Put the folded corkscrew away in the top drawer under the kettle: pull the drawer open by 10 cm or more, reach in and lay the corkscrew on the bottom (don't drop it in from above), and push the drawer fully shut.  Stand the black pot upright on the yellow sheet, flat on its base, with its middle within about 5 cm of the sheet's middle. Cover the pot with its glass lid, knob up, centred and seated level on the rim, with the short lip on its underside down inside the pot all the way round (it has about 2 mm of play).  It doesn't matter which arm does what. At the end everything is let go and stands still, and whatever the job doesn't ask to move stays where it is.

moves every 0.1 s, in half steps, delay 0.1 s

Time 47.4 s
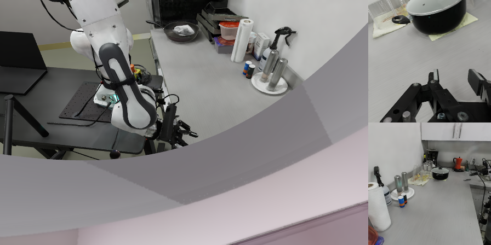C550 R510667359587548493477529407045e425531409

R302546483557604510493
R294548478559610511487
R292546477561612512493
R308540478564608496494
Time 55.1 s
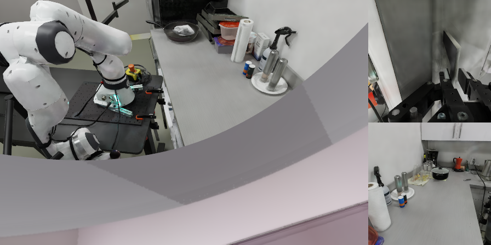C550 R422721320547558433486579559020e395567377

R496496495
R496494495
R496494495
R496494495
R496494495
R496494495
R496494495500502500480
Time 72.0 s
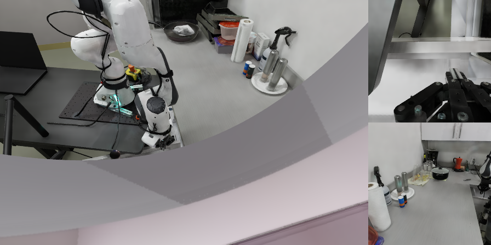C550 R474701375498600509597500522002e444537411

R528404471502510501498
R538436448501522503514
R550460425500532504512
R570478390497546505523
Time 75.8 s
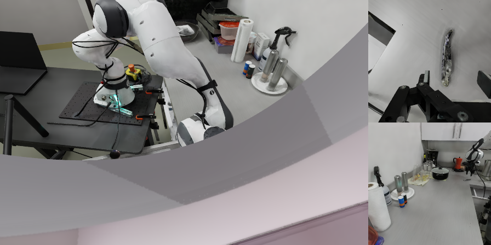C550 R518683316500600500577500437073e461557402

R496500502
hold
hold
hold
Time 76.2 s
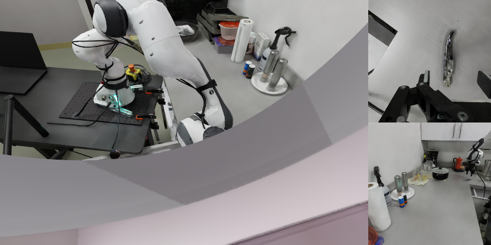C550 R517683317500600501577501436073e461557402

hold
R501520498498500499491
R503540499498500499491
R504562498498500499482
R507580493497500498489
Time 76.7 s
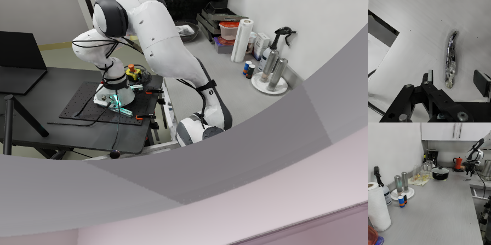C550 R517685318499600502577502437062e462558402

R509580486497500498486
R510574485
R512560481497500498493
R516548479
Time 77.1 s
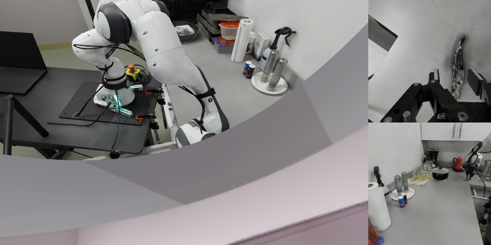C550 R516694319498600502577502437047e463561400

R517534477
R518526476
R517522477
R517520477
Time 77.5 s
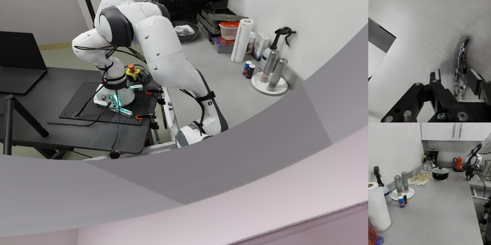C550 R516696320498600502577502437045e464563400

R517520477497500498460
R517520477497500498460
R515518481497500498460
R510514485497500498468
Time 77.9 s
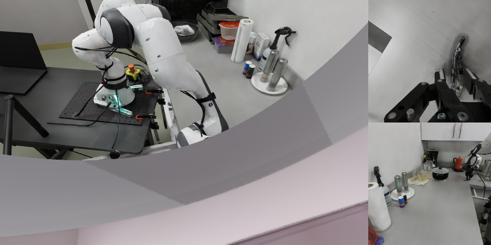C550 R517697318499600501577501436024e464564399

R504508490498500499476
R500504496500500500483
R498504499500498500483
R496502502500498500483
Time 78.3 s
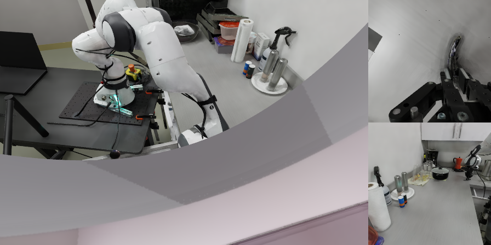C550 R518698316500600500577500436017e465566398

R496504502
R495504504
R495502504
R495502504
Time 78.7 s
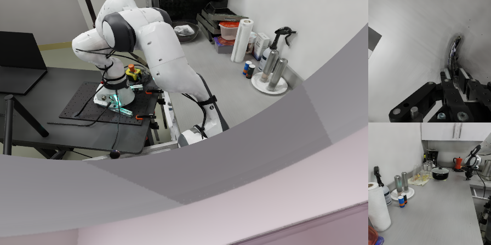C550 R518698316500600500577500437017e464565398

R495502504
R495502504
R495502504
R495502504
R495502504
R495502504
R495502504
R495502504
R495480504
R495458504
R491436506
R489414510
R473410523502506501490
R455414540503512502490
R426432569504522505490
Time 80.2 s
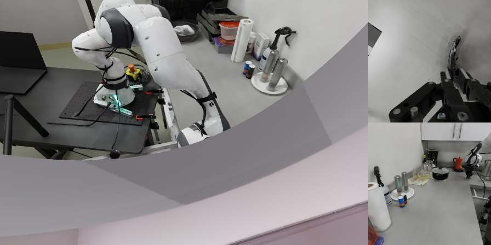C550 R518693315502600498577498436017e463563399

R403448590504530505490
R380460611502540504490
R366466626502544501490
R355468635500548500490
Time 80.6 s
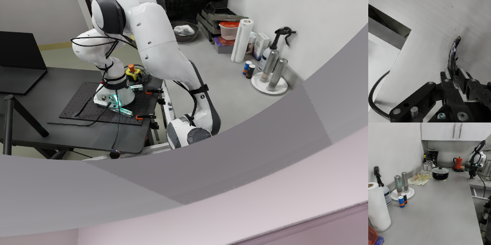C550 R503690324499600500567501425017e459552404

R352464640500550500490
R358464638499548497490
R369466635499548497490
R392480618499542497490
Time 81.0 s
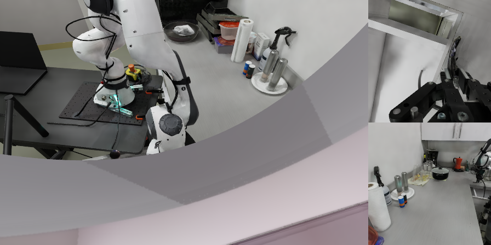C550 R482691339498600500548501413017e453542411

R410492604501538498490
R435512584503534499490
R450528568502530501490
R464536553502528501490
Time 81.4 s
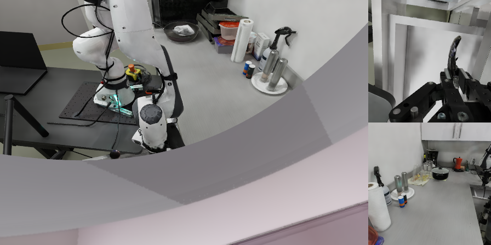C550 R470694350498600501535502407017e449538413

R475544543502526501490
R486530529502518501490
R496514517500512500490
R504500509498510499490
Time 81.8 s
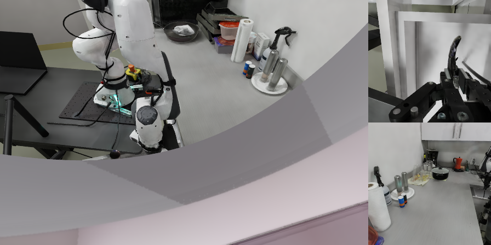C550 R464702355496600503527504404017e451540411

R510490506499508497490
R510486506499506497490
R510486506499506497490
R510486506499506497490
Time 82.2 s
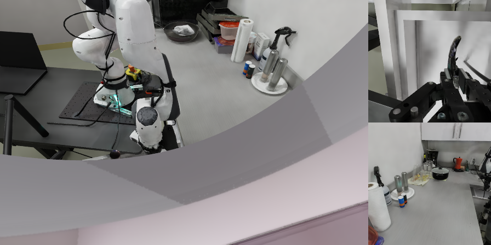C550 R464702355496600502525503403017e451541411

R508486505
R504486505
R500488504
R497492505
